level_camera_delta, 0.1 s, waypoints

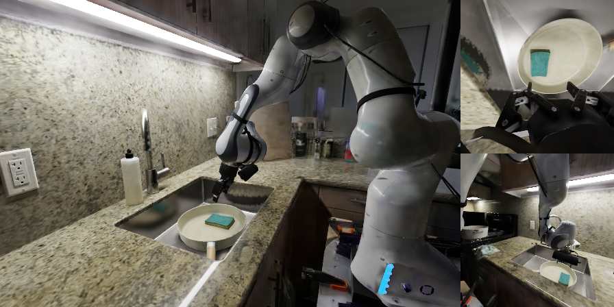R -47 402 876, -28 95 14, -42 1 -91, 89. Camera 384, 0 23 97, 100 1 0

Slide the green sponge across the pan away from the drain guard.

R502494496499501499501
